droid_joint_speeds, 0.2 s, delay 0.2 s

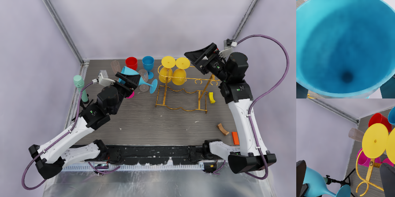R joints 6 65 79 -19 -25 53, 331 -171 452, 85 52 -7, 25 -52 -82, 87. L joints -50 54 60 -13 -34 -64, 269 94 380, 95 -27 -13, -3 -52 85, 74. Camera -162 11 973, 49 2 -87, -1 -100 -3

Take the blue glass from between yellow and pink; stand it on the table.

[-0.05, 0.18, 0.20, -0.21, -0.19, -0.77, 0.00, -0.04, 0.14, -0.36, 0.36, -0.14, 0.60, 0.30]
